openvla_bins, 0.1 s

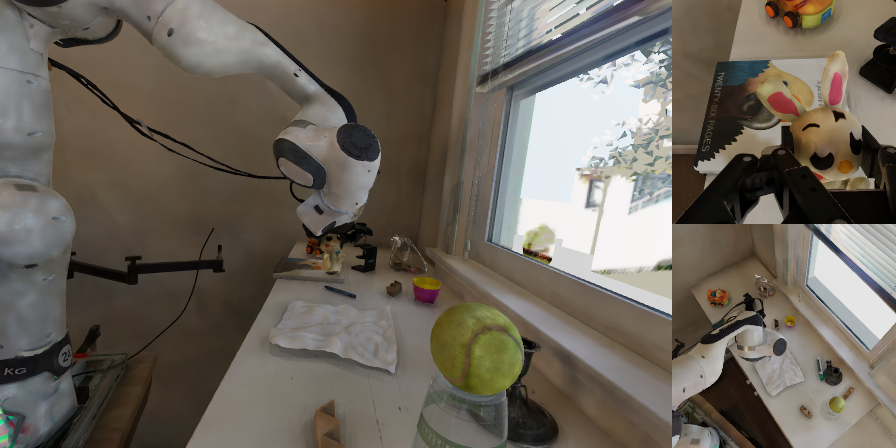R -14 45 784, -14 49 86, 99 14 8, 49. Camera 253, 9 -99 -14

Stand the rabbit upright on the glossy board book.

121 127 137 139 128 131 24
